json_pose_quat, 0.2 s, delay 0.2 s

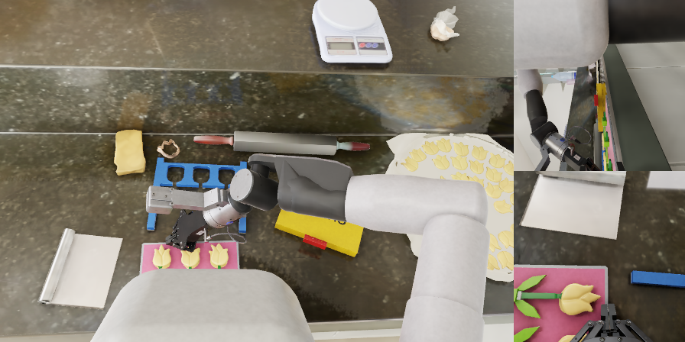R 383 95 13, -1 62 -78, 100 2 0, 0. L 165 166 27, 44 -90 0, 1 0 -100, 38. Camera -7 11 846, 56 -11 -82, -6 -99 9
{"right": {"position": [0.383, 0.095, 0.013], "rotation": [0.235, -0.660, -0.675, -0.230], "gripper": 0.000}, "left": {"position": [0.165, 0.166, 0.027], "rotation": [0.165, -0.158, 0.688, -0.689], "gripper": 0.038}}

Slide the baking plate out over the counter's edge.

{"right": {"position": [0.357, 0.101, 0.010], "rotation": [0.246, -0.629, -0.705, -0.216]}, "left": {"position": [0.163, 0.162, 0.003], "rotation": [0.156, -0.155, 0.690, -0.689], "gripper": 0.040}}
